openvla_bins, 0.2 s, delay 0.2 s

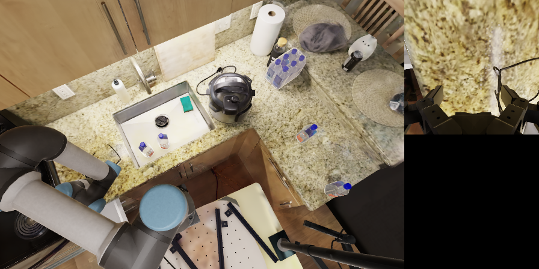R -530 251 1218, 9 7 99, -41 -91 10, 85. Camera 1458, 0 -36 -93

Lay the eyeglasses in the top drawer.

128 129 127 127 128 128 255
